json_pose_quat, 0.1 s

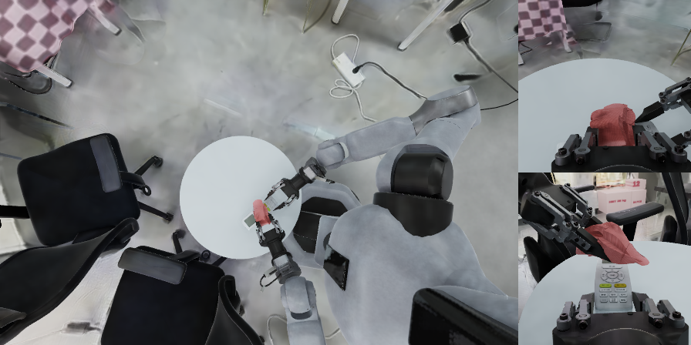R 252 -87 66, 59 70 -41, 77 -64 0, 49. L 280 -51 111, 46 -66 -59, -82 -57 -1, 38. Camera 301 -131 1010, 1 -7 -100, -99 -17 0
{"right": {"position": [0.252, -0.087, 0.066], "rotation": [0.229, -0.760, -0.356, -0.493], "gripper": 0.049}, "left": {"position": [0.280, -0.051, 0.111], "rotation": [0.207, 0.790, -0.416, 0.401], "gripper": 0.038}}

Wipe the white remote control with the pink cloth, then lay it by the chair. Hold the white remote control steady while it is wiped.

{"right": {"position": [0.252, -0.088, 0.066], "gripper": 0.007}, "left": {"position": [0.285, -0.041, 0.090], "rotation": [0.197, 0.802, -0.396, 0.400], "gripper": 0.000}}
